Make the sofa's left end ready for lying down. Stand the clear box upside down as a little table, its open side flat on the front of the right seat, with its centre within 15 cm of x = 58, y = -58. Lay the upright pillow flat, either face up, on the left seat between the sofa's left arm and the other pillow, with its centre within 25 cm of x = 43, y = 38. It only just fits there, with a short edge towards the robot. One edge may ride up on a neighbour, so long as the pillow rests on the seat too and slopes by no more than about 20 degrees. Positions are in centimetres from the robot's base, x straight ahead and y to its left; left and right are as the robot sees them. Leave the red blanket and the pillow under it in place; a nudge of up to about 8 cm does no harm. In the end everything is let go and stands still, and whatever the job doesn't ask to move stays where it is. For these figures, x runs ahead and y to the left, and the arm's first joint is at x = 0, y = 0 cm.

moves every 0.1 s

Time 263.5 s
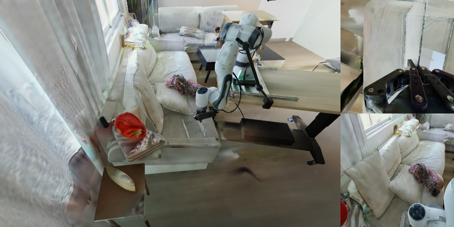C545 R567745469513599507403514478004e602578484

R494521497501502503496
R494522498501502503496
R494522498501502503496
R495521499501502503496
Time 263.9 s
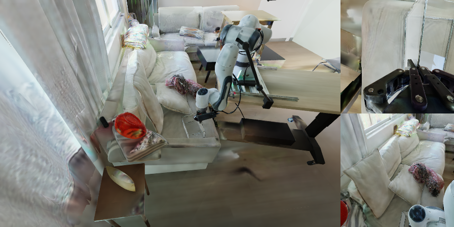C545 R566747469512599507403513478004e602580483

R495520500501502502496
R500500500500500500496
R500500500
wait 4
R501503501
R501505501
R501505501500500500530
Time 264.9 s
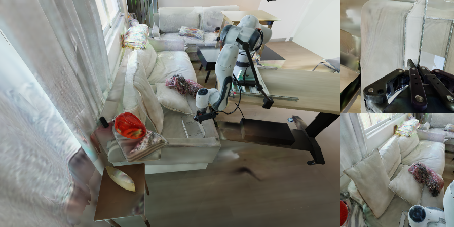C545 R566747468511599507403513478006e602580483

R501505501500500500530
R501505501500500500527
R500505501500500500518
R500505501500500500509
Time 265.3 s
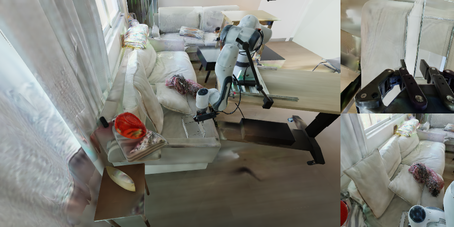C545 R566747468511599507403513478033e602580483

R500505501
R500505501
R499504501
R499504501
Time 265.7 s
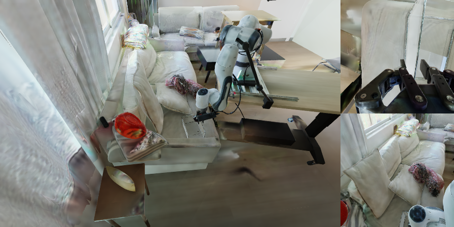C545 R567748468512599507403513478034e602580483

R499504501
R499503500
R499502499
R498498498
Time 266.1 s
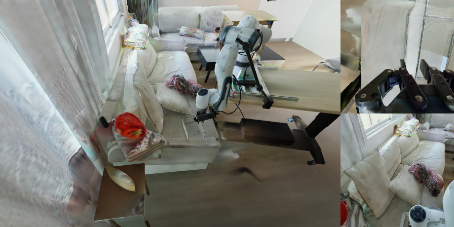C545 R567748469512599507403513478034e601581483

R497494498
R497485497
R496476497
R494464500502500499500
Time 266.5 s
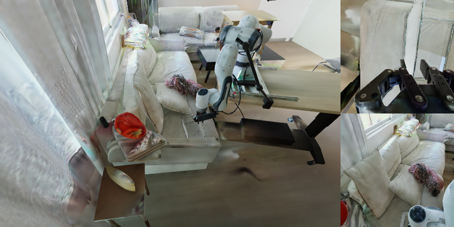C545 R566747468511599506403512477034e602579483

R494453505504499498500
R493447516510498496500
R494444524514498494500
R493445532519497492500
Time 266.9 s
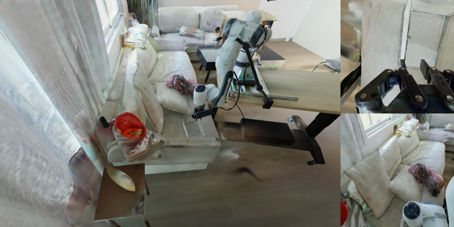C545 R561736471513598514405517474034e605572483

R492447538523496492500
R490451541524496491495
R488454540524496492495
R488461535518498492500
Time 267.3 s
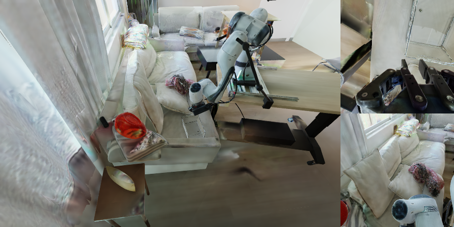C545 R557724483520591535409530473029e610568482

R489466530513499493500
R493476523502502495500
R497482517494503495500
R502488513485505495500
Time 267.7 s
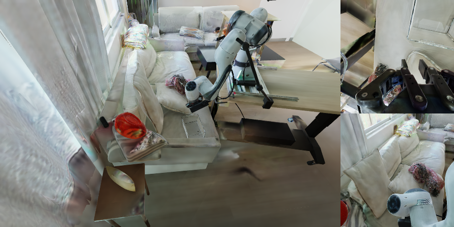C545 R553720490523589539410535474029e608566484

R506491509478507496500
R509493505473509496500
R511492503472509497500
R511491502471509497500
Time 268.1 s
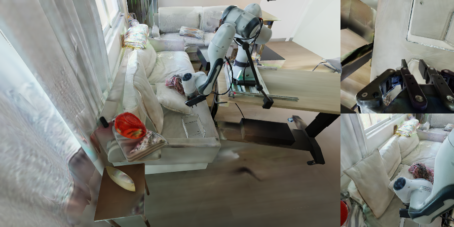C545 R553723493528595516409532473029e598562494

R510491502472509497500
R509491502472509498500
R508491502472509498500
R507492503473508499500
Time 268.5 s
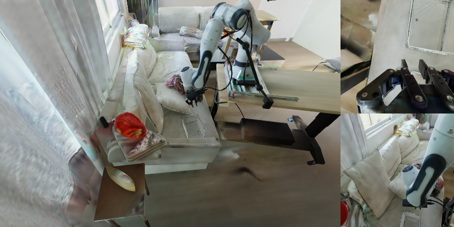C545 R555724495531595491408528473029e588558509

R506493503473508499500
R505494503473508499500
R504495503473508499500
R505498503473508498500
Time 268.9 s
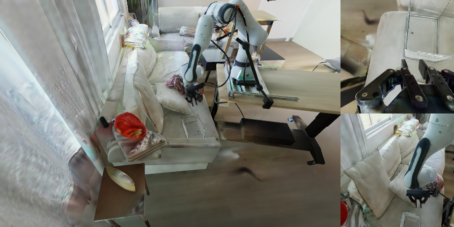C545 R555723497530587461406520473029e579559530

R506501501473508498500
R505501498480506498500
R503502496480506498500
R501502493480507498500
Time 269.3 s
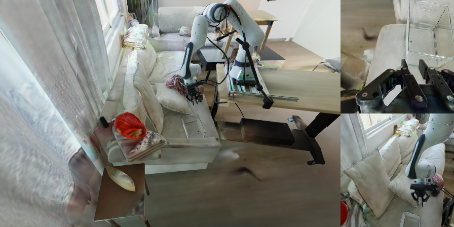C545 R557724500529576442405517475029e575563546

R499501491483506498500
R498502494483506499500
R498502495482506499500
R497501494484506499500
